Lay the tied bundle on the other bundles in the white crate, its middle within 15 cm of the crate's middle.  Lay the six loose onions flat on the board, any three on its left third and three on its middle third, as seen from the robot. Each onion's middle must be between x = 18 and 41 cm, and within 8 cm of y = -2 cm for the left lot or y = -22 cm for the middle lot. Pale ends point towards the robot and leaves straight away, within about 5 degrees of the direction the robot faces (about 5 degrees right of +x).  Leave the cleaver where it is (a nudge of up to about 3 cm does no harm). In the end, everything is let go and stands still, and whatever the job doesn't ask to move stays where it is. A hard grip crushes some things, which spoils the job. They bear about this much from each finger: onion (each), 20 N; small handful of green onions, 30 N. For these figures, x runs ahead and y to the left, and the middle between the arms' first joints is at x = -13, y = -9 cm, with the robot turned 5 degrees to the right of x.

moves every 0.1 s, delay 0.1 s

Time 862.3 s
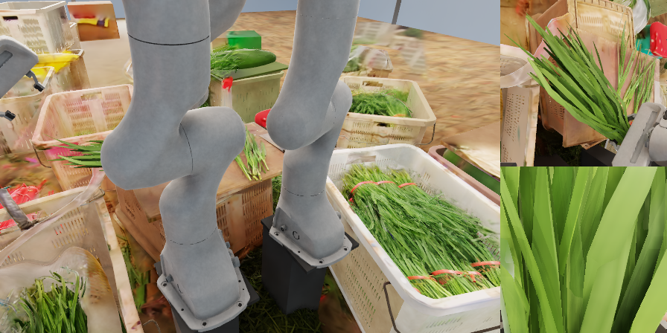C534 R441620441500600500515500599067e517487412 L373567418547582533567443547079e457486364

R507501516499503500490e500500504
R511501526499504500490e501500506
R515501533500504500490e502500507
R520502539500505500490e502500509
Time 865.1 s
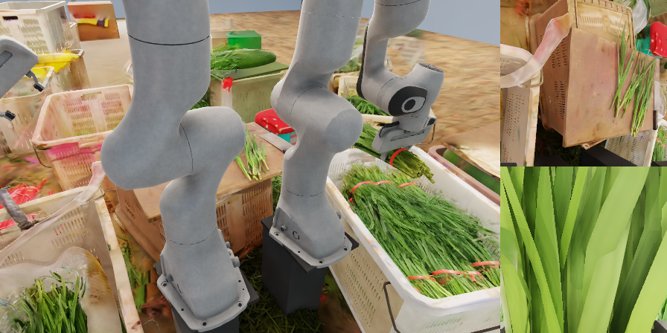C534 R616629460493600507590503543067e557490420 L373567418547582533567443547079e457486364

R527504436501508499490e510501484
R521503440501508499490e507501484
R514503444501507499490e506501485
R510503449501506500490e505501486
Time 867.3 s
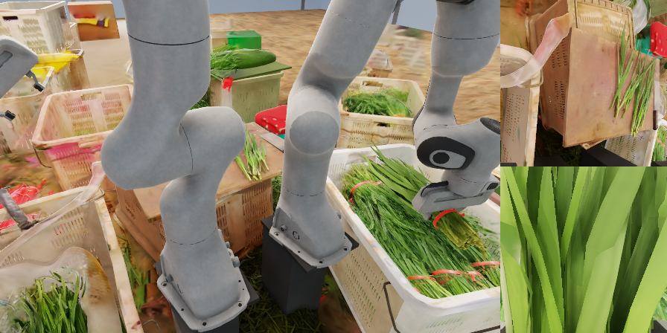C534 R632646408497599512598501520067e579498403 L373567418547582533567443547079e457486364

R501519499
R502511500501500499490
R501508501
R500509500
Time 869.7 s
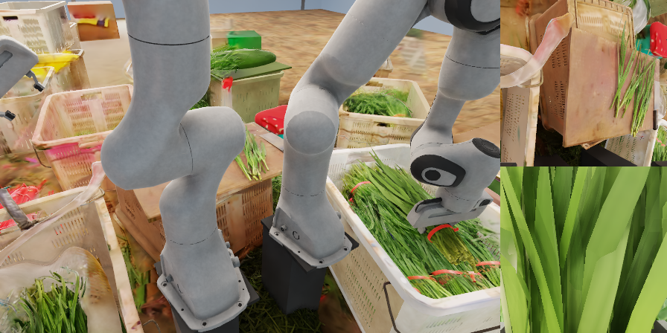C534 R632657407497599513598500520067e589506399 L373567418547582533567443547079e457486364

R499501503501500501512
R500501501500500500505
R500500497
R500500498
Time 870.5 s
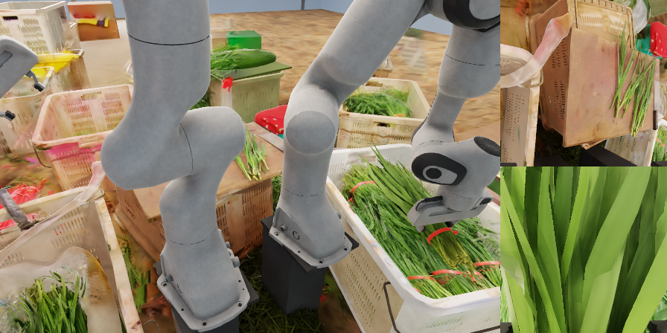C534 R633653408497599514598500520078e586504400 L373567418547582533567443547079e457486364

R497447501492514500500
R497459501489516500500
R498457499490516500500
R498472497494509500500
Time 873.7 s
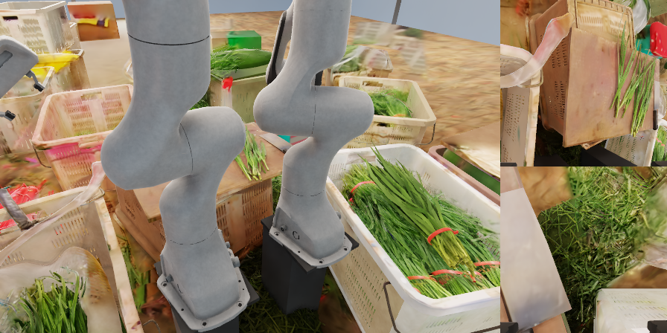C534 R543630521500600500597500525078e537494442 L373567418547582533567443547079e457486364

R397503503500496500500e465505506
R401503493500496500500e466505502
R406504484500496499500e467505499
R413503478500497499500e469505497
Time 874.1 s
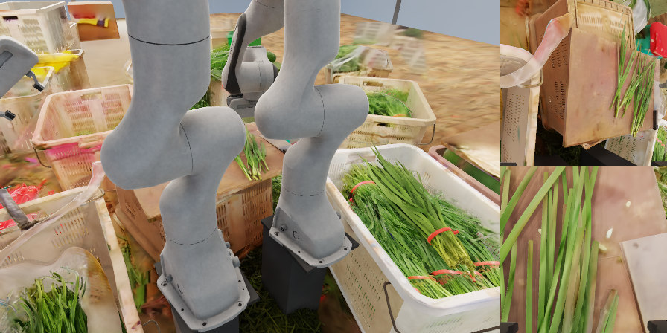C534 R499631520500600500595500532078e523496444 L373567418547582533567443547079e457486364

R420503474500497500500e471505495
R428503470500497500500e473504493
R438503470500498500500e476504492
R448503470500498500500e480504492
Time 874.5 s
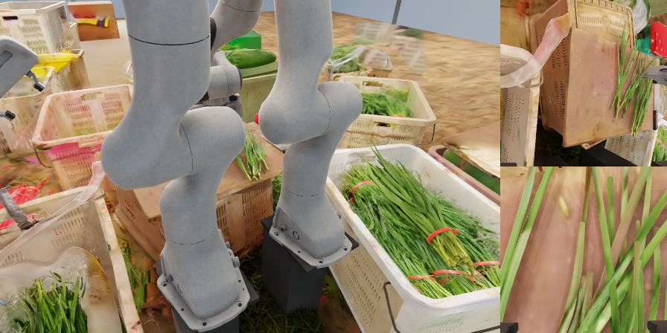C534 R466632508500600499593500537078e511498442 L373567418547582533567443547079e457486364

R458502474e484503493
R467502478500499500500e487503494
R477502484e490502496
R487501491e494501498
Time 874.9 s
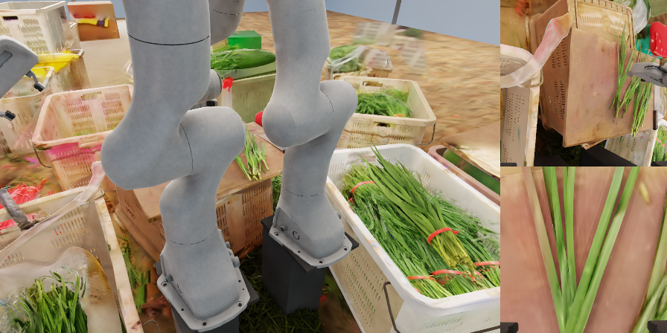C534 R449633497500600499592501539078e504499439 L373567418547582533567443547079e457486364

R496501498e498501500
hold
hold
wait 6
R501508500500499500460
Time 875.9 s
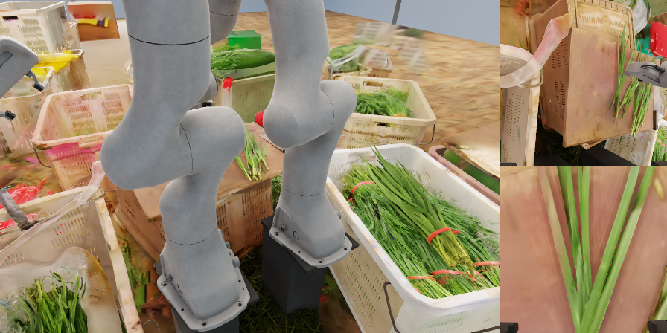C534 R447633496500600499592500539078e503499439 L373567418547582533567443547079e457486364

R501515500500499500460
R500518501500499500465
R499513501500500500486
R500507501500500500507
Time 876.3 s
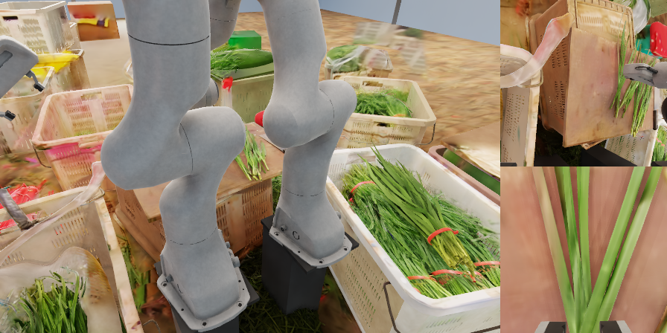C534 R447639496500600499592500540022e501502441 L373567418547582533567443547079e457486364

R500506500
R500508500
R500508501
R500507501
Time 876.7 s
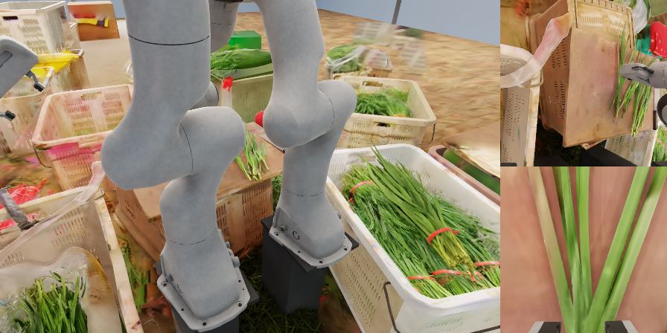C534 R447642496500600499592500540026e499503443 L373567418547582533567443547079e457486364

R500505501
R500503500
hold
hold
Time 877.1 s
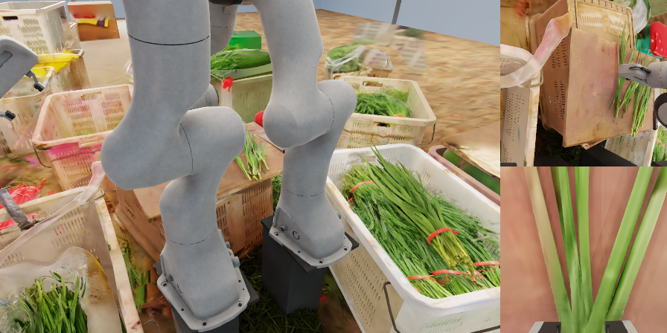C534 R448644496500600499592500539026e498505444 L373567418547582533567443547079e457486364

hold
R500507500501499500493
R500513500501499500493
R500516500
R500512501500500500506
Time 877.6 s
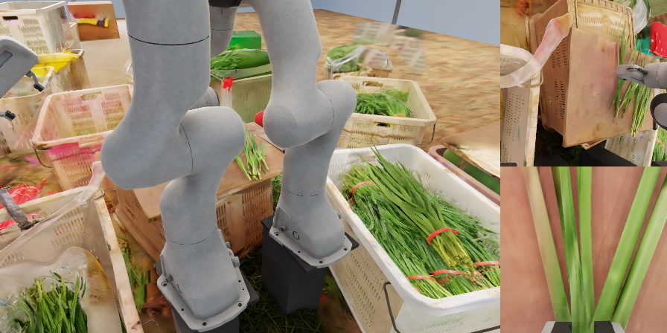C534 R448647496500600500591500541016e497506445 L373567418547582533567443547079e457486364

R500507501
R500506501
R500504501
R500503501
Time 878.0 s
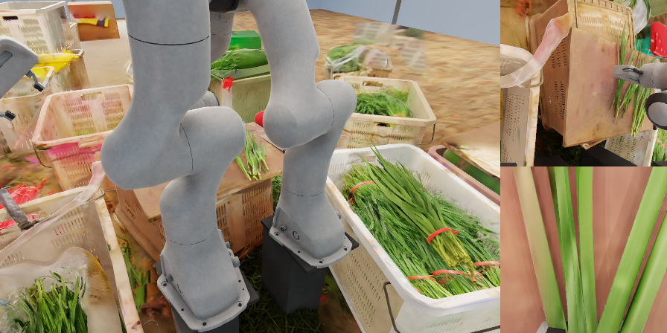C534 R448650496500600500591500541018e495509447 L373567418547582533567443547079e457486364

R500503500
R501504500
R500504500
R500504501
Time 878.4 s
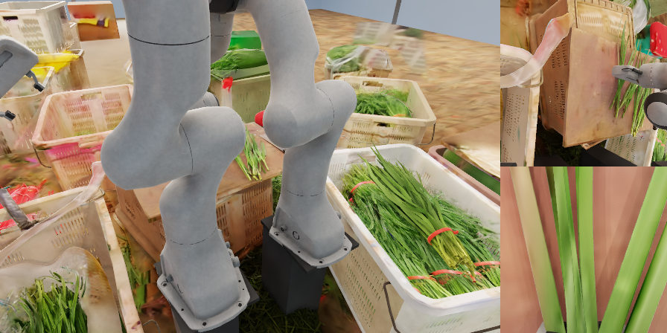C534 R448651496500600500591500541018e495509447 L373567418547582533567443547079e457486364

R500505501
R500506501
R500507501
R500507501
R500507501
R500507501
R500507501
R500507501
R500507501
R500507501
R500507501
R500507501
R500507501
R500507501
R500507501
R500507501
R500502501
R500498501
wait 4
R501499499500500500492
R501499499500500500492
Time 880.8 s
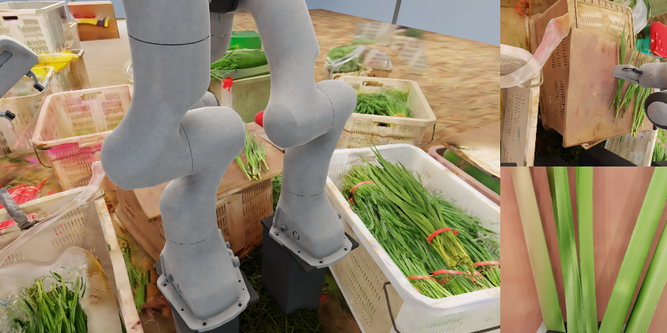C534 R447651496500600500591500541015e495509447 L373567418547582533567443547079e457486364

R500500500
hold
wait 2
R497479493
R494458487
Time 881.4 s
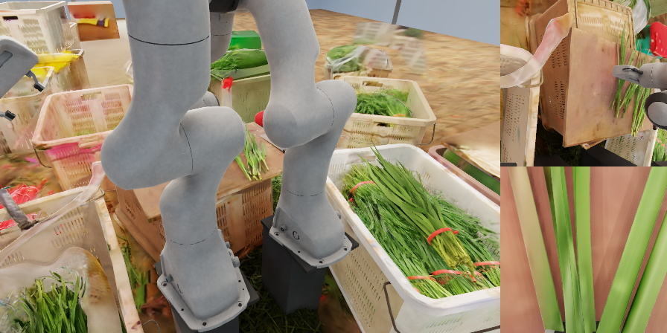C534 R448650496500600500591500541010e495509447 L373567418547582533567443547079e457486364

R496463488
R501487494
R503510502
R501506502
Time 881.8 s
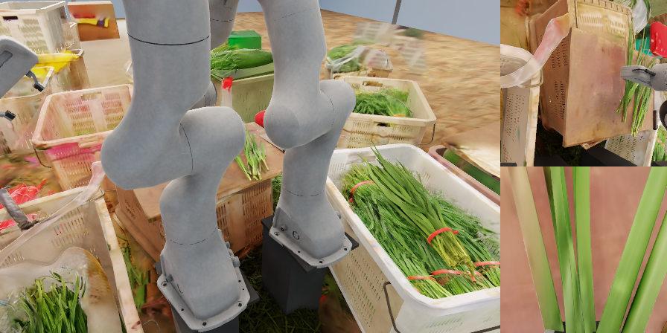C534 R446640493500600500591500541010e500501439 L373567418547582533567443547079e457486364

R498496500
R500497499
hold
hold
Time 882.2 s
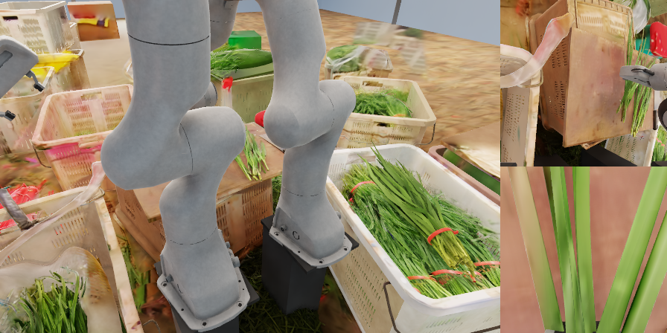C534 R446640493500600500591500541010e500502440 L373567418547582533567443547079e457486364

hold
hold
hold
R494501486
R488502472
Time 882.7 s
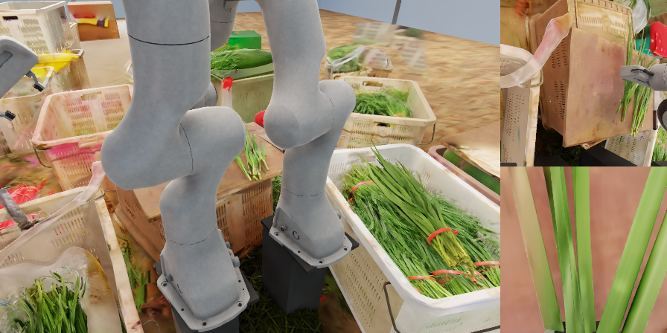C534 R446640492500600500591500541010e499502440 L373567418547582533567443547079e457486364

R486502466500498500500
R488500469
R490500472
R489501471500499500500
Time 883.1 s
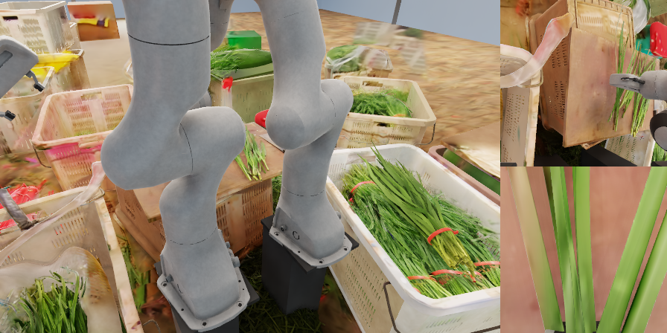C534 R440641480500600500591500542010e497501436 L373567418547582533567443547079e457486364

R488501468500498500500
R488500470
R489500471501499500500
R491506476
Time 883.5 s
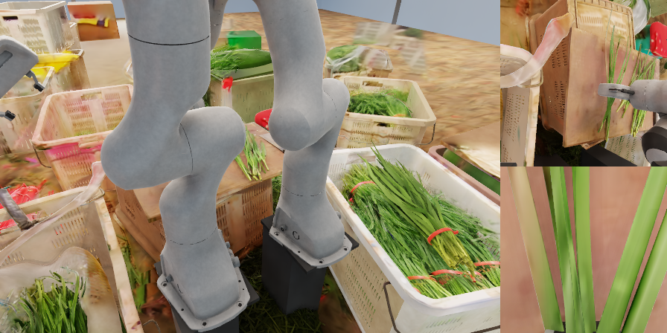C534 R435642467500600500590500544010e495501432 L373567418547582533567443547079e457486364

R495510483500499500500
R497512490
R496510491
R495507491
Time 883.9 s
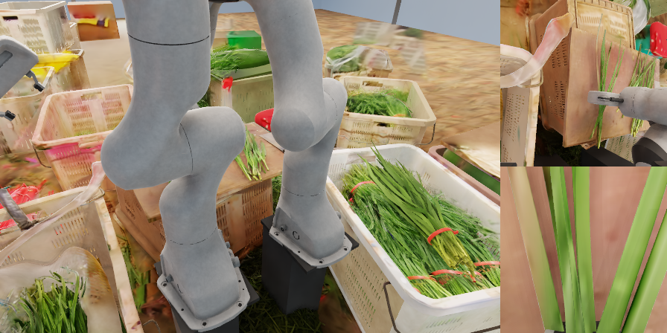C534 R433645460500600500589500545010e491502430 L373567418547582533567443547079e457486364

R496505493
R498503497
R500504500
R500506501
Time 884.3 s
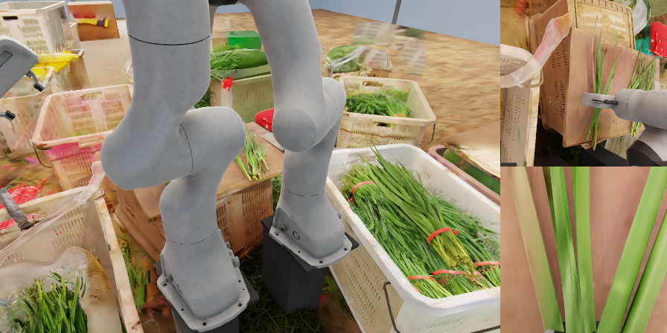C534 R431647457500600499589500545010e489504430 L373567418547582533567443547079e457486364

R500508500
R499508500
R500504500
hold
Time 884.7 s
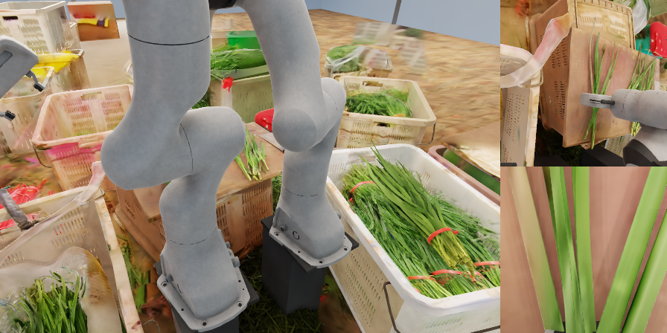C534 R431650457500600499589500545010e488505431 L373567418547582533567443547079e457486364

hold
hold
hold
R500500501500499500511
R500500500500499500511
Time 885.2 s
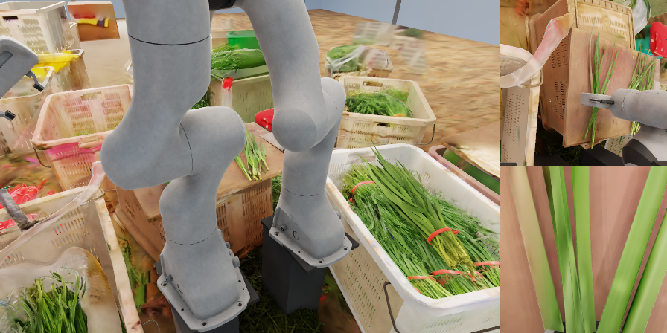C534 R431650457500600500589500545010e487505431 L373567418547582533567443547079e457486364

R500500500500500500508
hold
hold
hold
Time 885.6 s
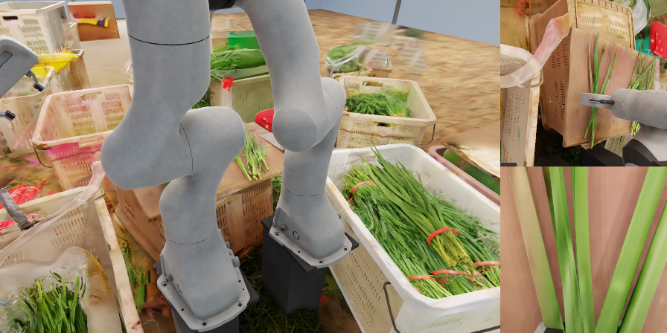C534 R431650457500600500589500545020e489504430 L373567418547582533567443547079e457486364

R502479502
R503458503
R514458511500504500500
R524478517500508500500
R526498520500509500500
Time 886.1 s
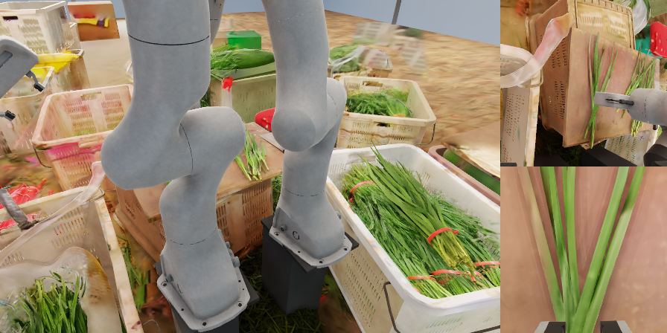C534 R434637461500600500591500542020e498497427 L373567418547582533567443547079e457486364

R523498521500508500500
R522494520499509500500
R526496521499509500500
R527498523500508501500
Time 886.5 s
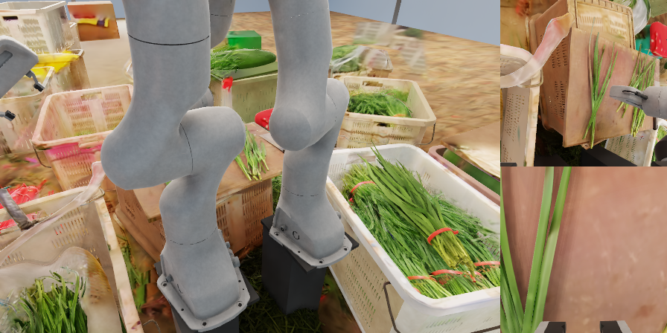C534 R443636468500600500595500531020e502495428 L373567418547582533567443547079e457486364

R525498522500509501500
R525498521500509500500
R525497522500508500500
R525497521500508500500
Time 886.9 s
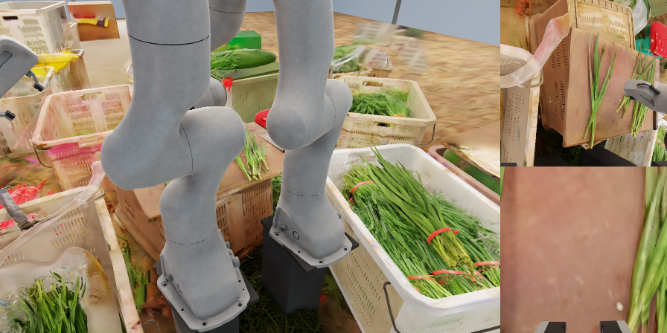C534 R456635479500600500599500516020e506494430 L373567418547582533567443547079e457486364

R524497520500508500500
R515499512500505500500
R510499509500504500500
R510499508500504500500
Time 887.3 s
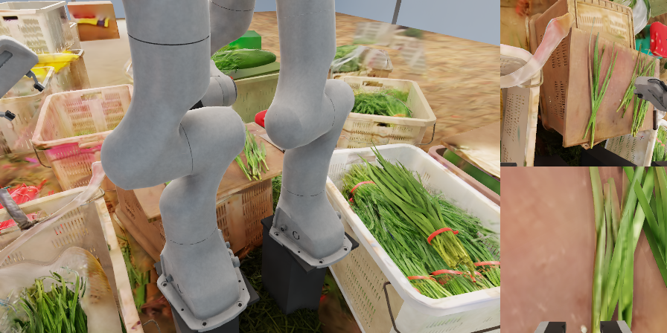C534 R464634487500600500600500506020e509494432 L373567418547582533567443547079e457486364

R513499511500504500500
R510499509499503500500
R506499505499503500500
R505499505
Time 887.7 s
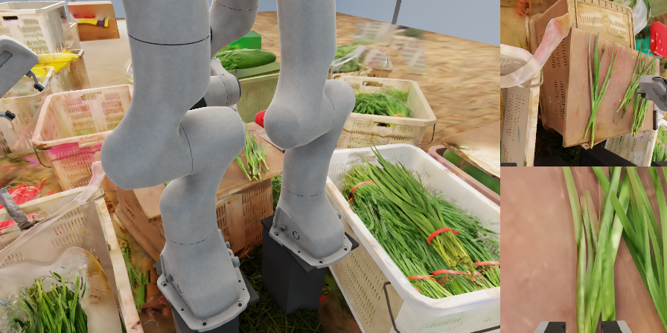C534 R468634490500600500600500501020e510494432 L373567418547582533567443547079e457486364

R506499505500502501500
R506499505
R505499505500502500500
R504500503
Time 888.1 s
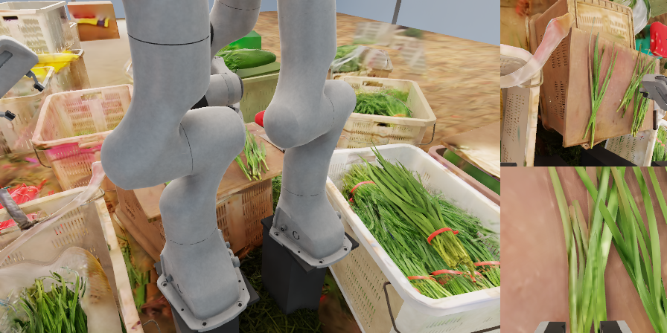C534 R470633492500600500600500498020e511494433 L373567418547582533567443547079e457486364

R502500502
hold
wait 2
R500514500500500500506
R500526500500500500506
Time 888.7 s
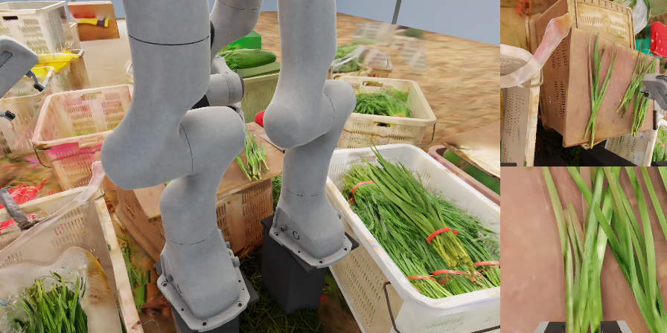C534 R471633493500600500600500497021e511494434 L373567418547582533567443547079e457486364

R500530501500500501505
R499522502
R499513502
R499512500
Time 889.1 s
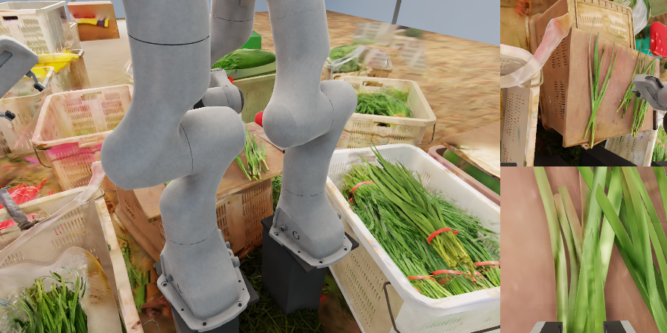C534 R471643493500600500600500497024e505499440 L373567418547582533567443547079e457486364

R499513499
R499510500
R499507501
R499507501
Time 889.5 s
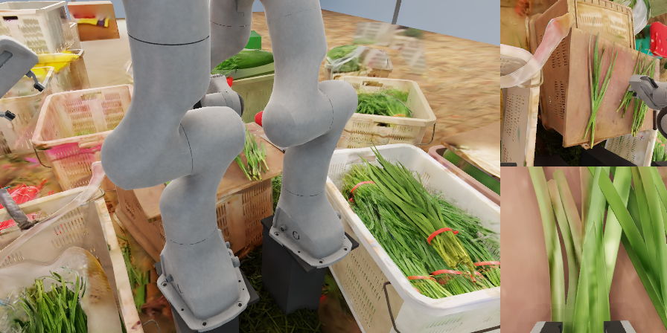C534 R471648493500600500600500497024e503502443 L373567418547582533567443547079e457486364

R499507500
R500506500
R499504500
R499503501
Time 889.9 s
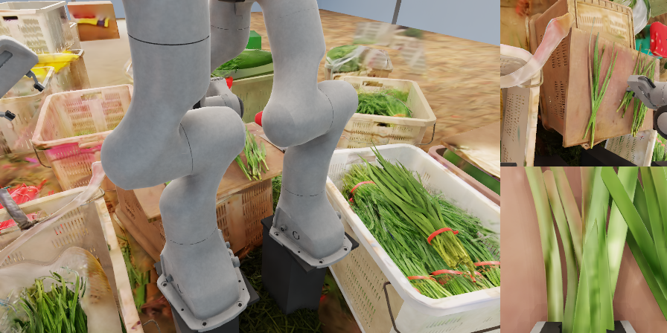C534 R471650493500600500600500497024e502503445 L373567418547582533567443547079e457486364

R499503501
R500502500
hold
hold
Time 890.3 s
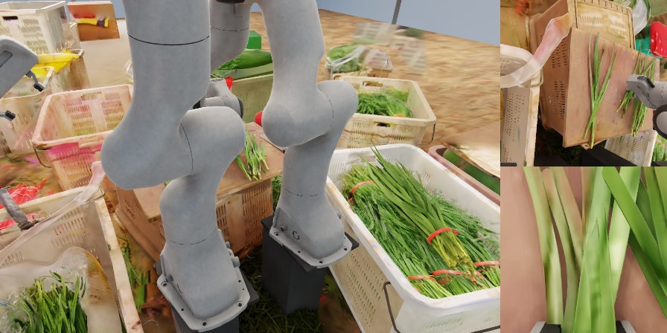C534 R471651493500600499600500497024e502504445 L373567418547582533567443547079e457486364

hold
R500501500500500500492
R500501500500500500492
hold
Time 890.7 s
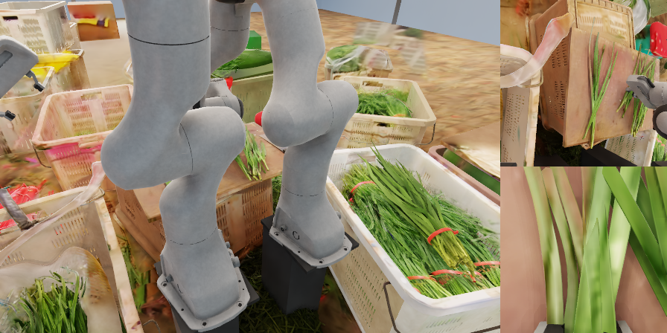C534 R471651493500600499600500497019e502503445 L373567418547582533567443547079e457486364

hold
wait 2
R496478494
R492457489
R494462489
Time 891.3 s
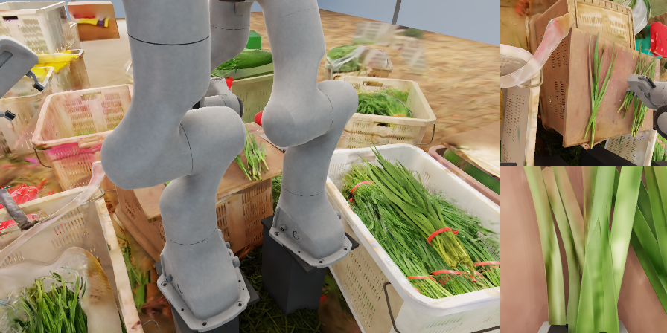C534 R470646492499600500600501497017e503502443 L373567418547582533567443547079e457486364

R500486494
R505509502
R501505503
R499497501
